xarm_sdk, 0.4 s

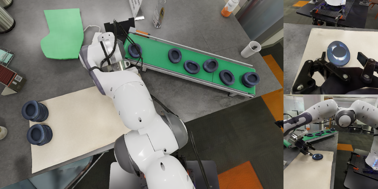R 503 204 61, -75 -31 -59, -39 92 0, 88. Camera 291 202 818, 32 -9 -94, -1 -100 9
arm.set_servo_cartesian([503.1, 203.9, 61.5, 179.6, -54.1, -156.7])
arm.set_gripper_position(843)

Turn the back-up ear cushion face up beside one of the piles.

arm.set_servo_cartesian([509.4, 205.6, 36.7, 180.2, -54.7, -156.3])
arm.set_gripper_position(847)
